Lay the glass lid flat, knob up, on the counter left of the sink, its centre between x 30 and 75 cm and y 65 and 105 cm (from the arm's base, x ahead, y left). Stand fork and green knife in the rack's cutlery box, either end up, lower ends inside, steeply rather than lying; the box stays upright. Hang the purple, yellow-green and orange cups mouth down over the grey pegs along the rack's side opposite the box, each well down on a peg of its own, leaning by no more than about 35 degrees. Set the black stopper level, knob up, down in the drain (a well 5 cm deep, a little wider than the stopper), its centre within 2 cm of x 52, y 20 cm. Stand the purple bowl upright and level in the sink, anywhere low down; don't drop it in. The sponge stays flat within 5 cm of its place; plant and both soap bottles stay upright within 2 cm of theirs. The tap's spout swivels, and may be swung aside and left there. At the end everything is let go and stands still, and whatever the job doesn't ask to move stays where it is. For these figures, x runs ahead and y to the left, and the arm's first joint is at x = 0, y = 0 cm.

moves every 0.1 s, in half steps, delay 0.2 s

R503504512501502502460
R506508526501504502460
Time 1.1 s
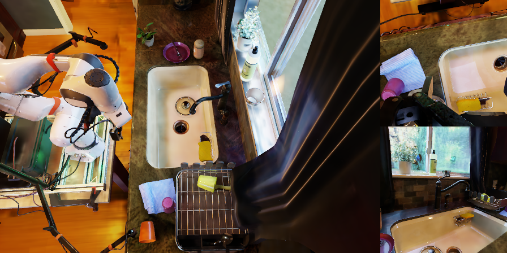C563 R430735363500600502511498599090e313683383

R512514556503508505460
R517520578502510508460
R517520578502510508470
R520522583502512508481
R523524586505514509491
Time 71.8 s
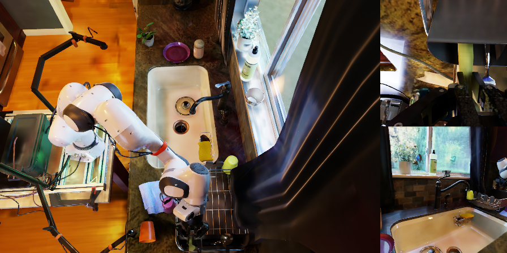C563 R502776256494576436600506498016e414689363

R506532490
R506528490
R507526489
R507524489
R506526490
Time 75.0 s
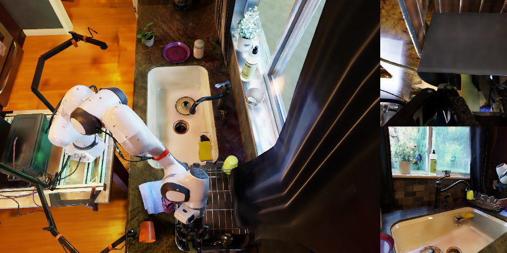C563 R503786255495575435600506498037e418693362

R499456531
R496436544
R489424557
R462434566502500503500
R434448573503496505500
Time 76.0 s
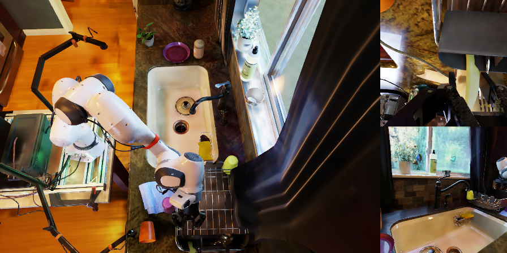C563 R497773265496574433600507503036e406682368

R392512570508490498500
R393512571508490498500
R393512571507490496500
R397510569507490496500
R398520567507488496500
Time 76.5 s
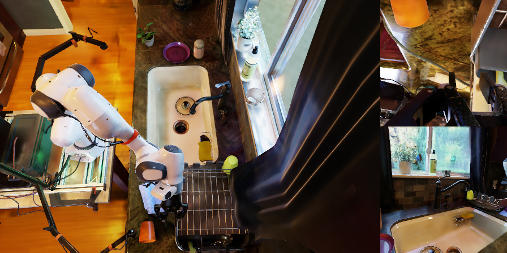C563 R480775273498573432599510508036e391674369

R397526565507488496500
R410530560507490496500
R416546551508490498500
R425556542508490498500
R432560530505490497500
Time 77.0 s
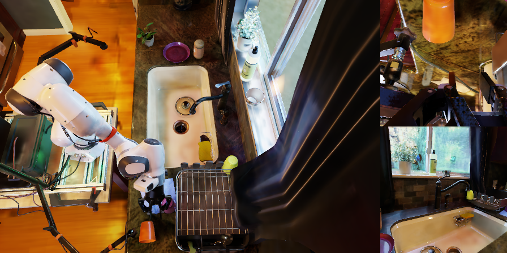C563 R464778281502573432598511514036e375669370

R444560523505492497500
R455554519505494497500
R467546515505496497500
R474540511505496497500
R479536508505498497500
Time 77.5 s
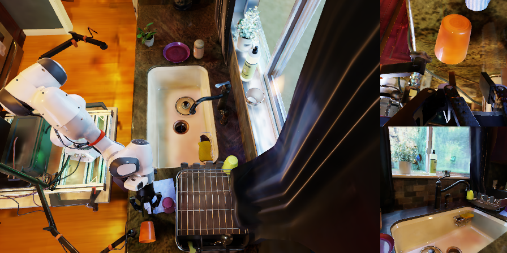C563 R455787284505573432597512520036e370668369

R481532507
R482530506504498500500
R484530505
R484530505
R484528505
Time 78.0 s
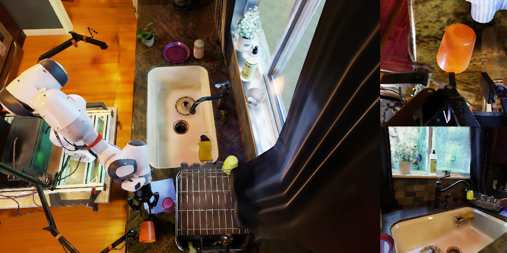C563 R452792284507574433597512522036e371669368

R486524504
R487518505
R489514504
R490510506
R491510505
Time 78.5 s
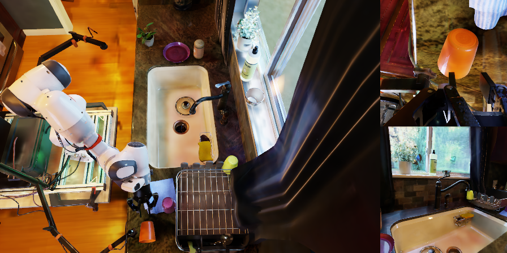C563 R451794284507574433597512523036e373669368

R491510505
R491508505
R493506504
R498502504
hold
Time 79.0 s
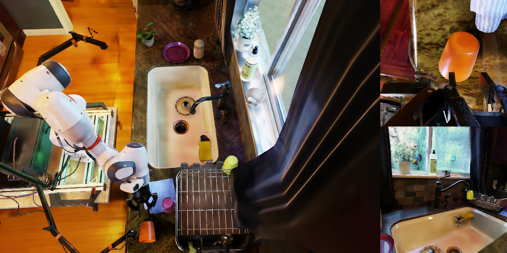C563 R450796285507575434597511523036e373669368

hold
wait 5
R502502499499500498540
R501506495499500498540
R502520487500500500537
R502532480500500500527
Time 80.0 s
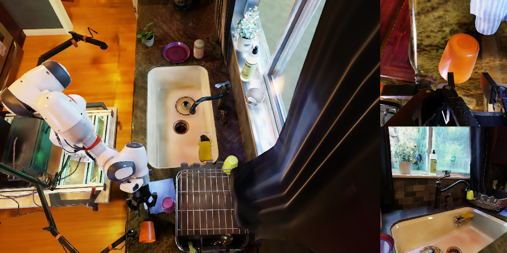C563 R450796285507575434597511523044e373669368

R503548470501500502517
R507558461499500503507
R510564453
R510568450
R510566450
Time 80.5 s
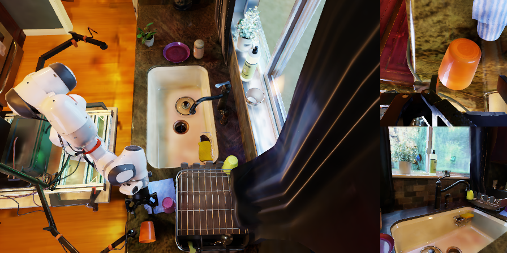C563 R450802283508575434597509523076e380671367

R510562453
R510554457
R509540467
R509534472
R509528476
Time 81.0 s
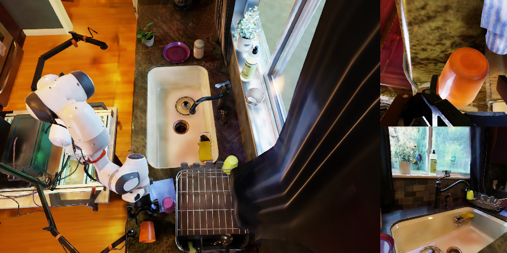C563 R450810277507575434597510523076e392675365

R508528477
R508528477
R507528480
R508528482
R508528482
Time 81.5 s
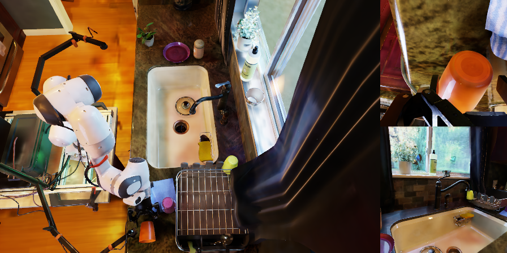C563 R451813275507574434597511522076e397677363

R507524484
R506520487
R506518490
R505514493
R505512493
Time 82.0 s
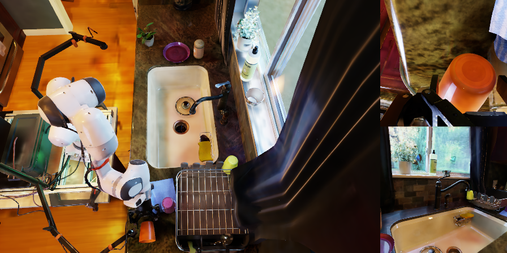C563 R451815273507574434597511522076e400679363

R504508495
R503504498
hold
hold
hold
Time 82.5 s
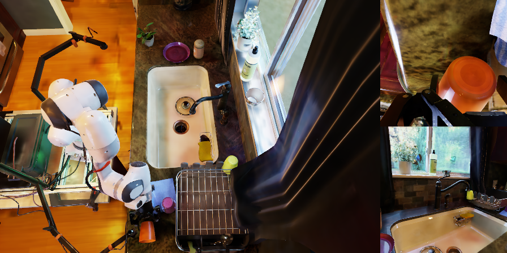C563 R452817272507575434597511523076e402680361

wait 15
R497500502
R497502502
R497502502500500500460
R497500499500500500460
R499500498500500500460
R499498498500500500460
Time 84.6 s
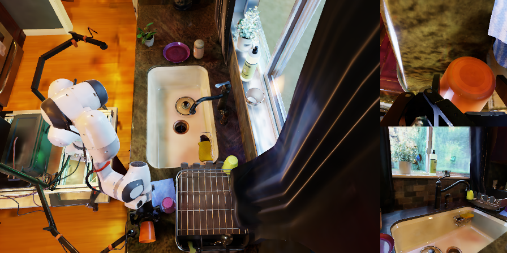C563 R452817272507575434597511523068e401680361

R499500498500500500460
R499500498500500500460
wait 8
R500490504
R501480509
R499456522
R498436532504502502490
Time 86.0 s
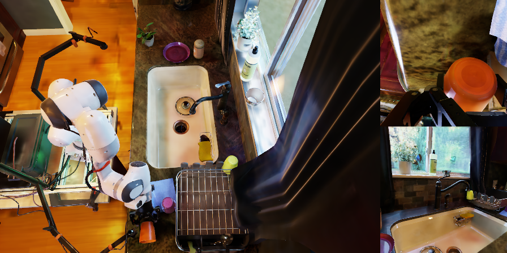C563 R452816272508575434597510523063e399679362

R500414544514508504490
R501398553522514506490
R503392561533520509490
R501394569540522509490
R506402578544524509490
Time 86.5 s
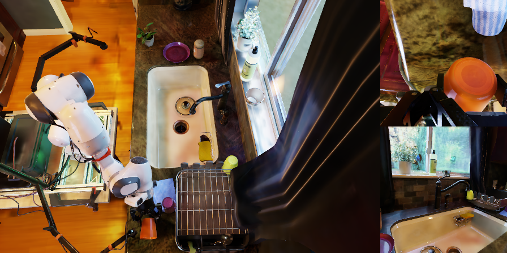C563 R455804276506579440598507518063e389674364

R511410582548522507490
R523422584549522504490
R534432582549524501490
R548448583548524500490
R558460584547524501490
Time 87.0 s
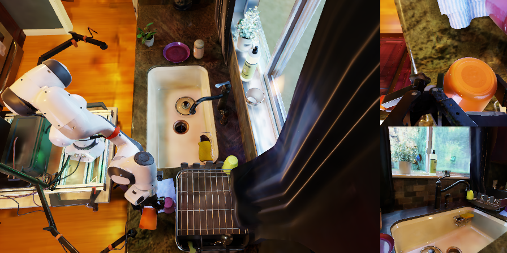C563 R458784288498594465600502500063e373669369

R548478567536516502490
R554486566533514501490
R561490569537516499490
R556496560531514501490
R563492565533516497490
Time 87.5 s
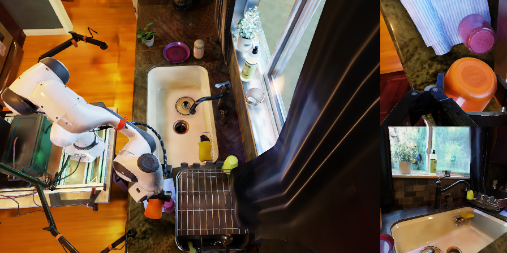C563 R465777298499599485599499487063e373669370

R569492571535518496490
R560494563531514498490
R564490567532516495490
R571488574535520493490
R563492568531516494490
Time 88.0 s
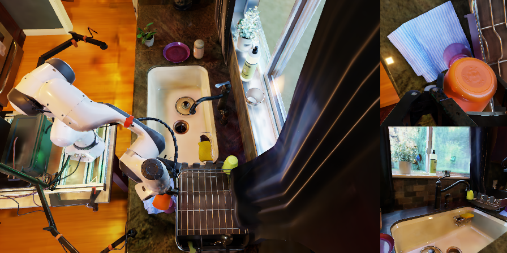C563 R475774307505600502597495474063e377669370

R567490572533518493490
R571488579533522490490
R561492569531520494490
R566490573532522491490
R571488579534524487490
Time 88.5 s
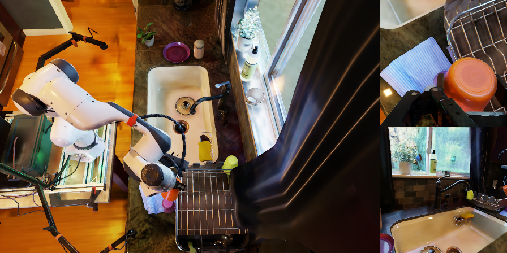C563 R485770316516597517592492462063e380670370

R562490570529520490490
R568490574530522487490
R578488578530526485490
R569492566525522488490
R571498570525524483490
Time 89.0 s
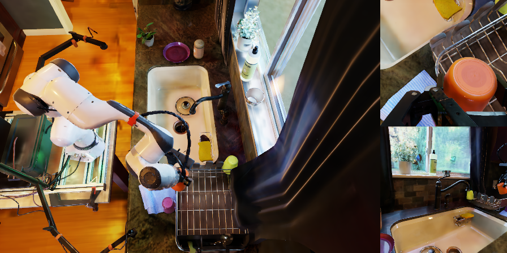C563 R494766325528591530585491448063e381670370

R577504576527528479490
R563508565523522484490
R564512569525524483490
R572510572527528479490
R560512563522522482490
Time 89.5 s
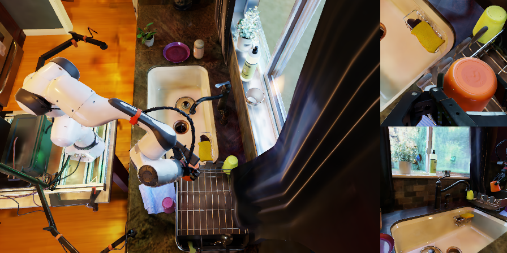C563 R505763334544582536575488435063e381670371

R560518563519520482490
R560518560519520482490
R561520557518520480490
R556522553516518484490
R549522545513516486490
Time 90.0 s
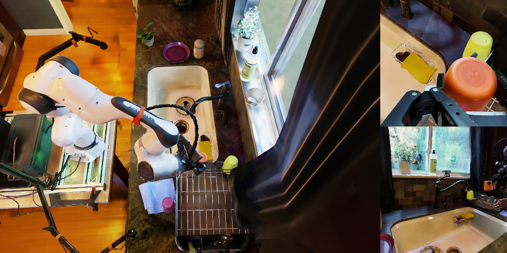C563 R515763343560570538563489423063e382670373

R542522540509512488490
R537520536508510491490
R531518533507508492490
R528518528506506494490
R526518529506506494490
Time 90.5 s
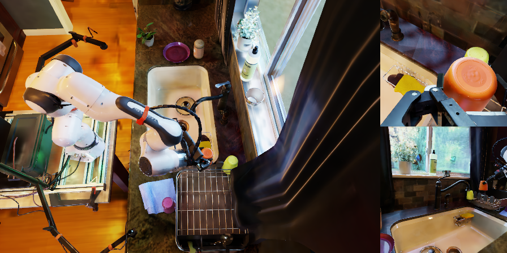C563 R521764348569562537554489417063e385671374

R526518529506506494490
R527518531505506493490
R523520528504504495490
R520520526
R517520520
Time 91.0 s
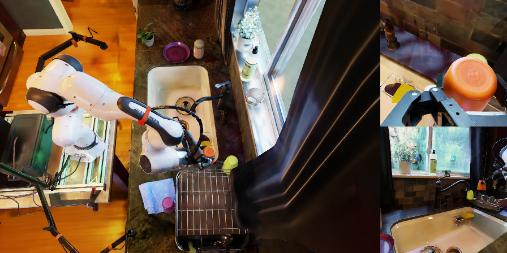C563 R524764350573559535550489414063e386671375

R516518519
R516516519
R516516519
R513516518
R510512510
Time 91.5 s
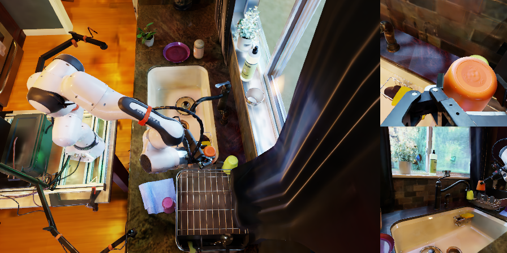C563 R525764351574558535550490414063e387671375

R509504504
R506496499
R504494495
R501494497
hold
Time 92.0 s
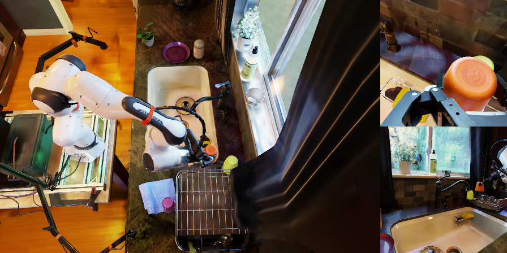C563 R526766353573558535550490414063e388672375

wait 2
R497504499
R497508499
R497518499
R497528499502500499490
R496542498
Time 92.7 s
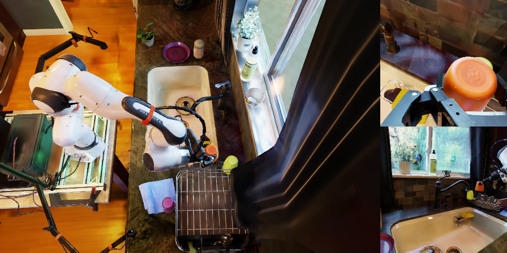C563 R527766353574557535549490414063e389672376

R495550499
R495556499
R493556500501498497490
R493552500
R493548500
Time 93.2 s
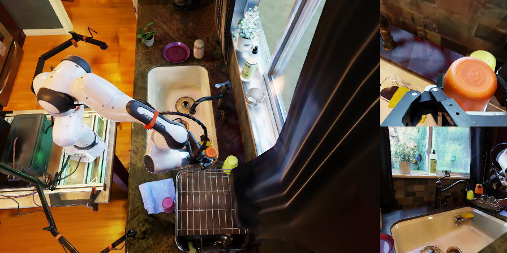C563 R527773352575557534548489413063e393673376

R493546500
R494542501503496498490
R495530503503494498490
R498526504503494498490
R498522504505496497490
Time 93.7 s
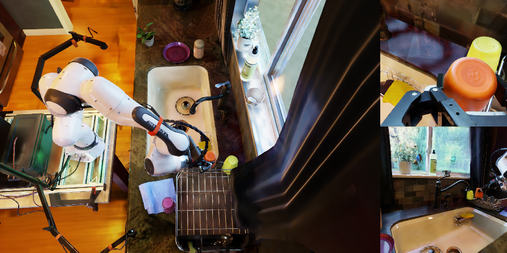C563 R526783351575558533547488413063e398676376

R499520503505496497490
R500514504505496497490
R500514504503496498490
R502514503503496498490
R502514503503496498490
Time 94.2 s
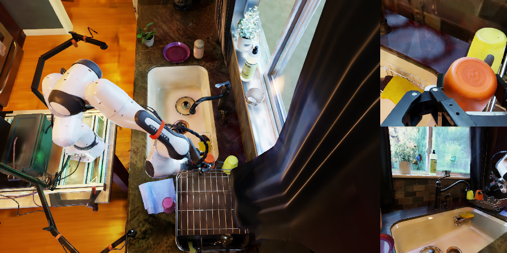C563 R526788351575558533548488413063e400677376

R502512503505496497490
R505510504505496497490
R504508502505496497490
R505504504505496497490
R503502505504496495490
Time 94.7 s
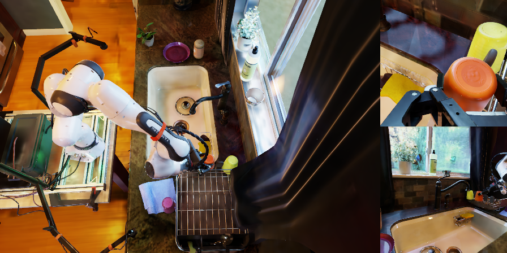C563 R526790350574558533547489413063e402678376

R503498505502496496490
R503498505502494496490
R501496506503496498490
R501498506505496497490
R500498504
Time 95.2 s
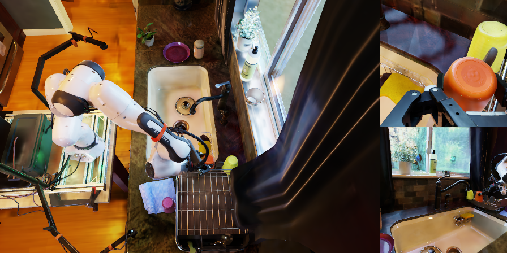C563 R526791350575558533548488413063e402678375

hold
hold
hold
hold
hold
